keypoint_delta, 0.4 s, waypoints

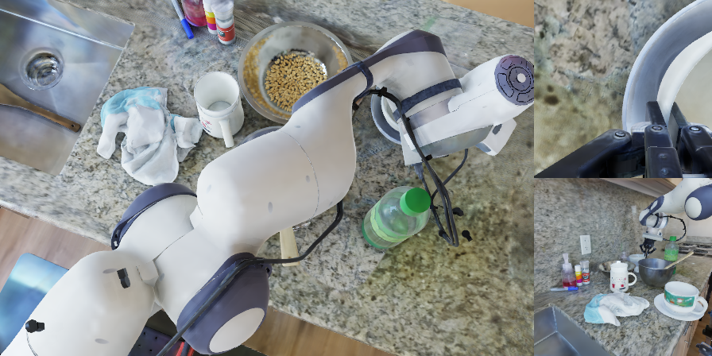R 305 890 359, -5 98 19, -14 -19 97, 7. Camera 1145, 0 96 28, 100 0 0

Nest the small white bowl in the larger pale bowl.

R501519500502498514503499500
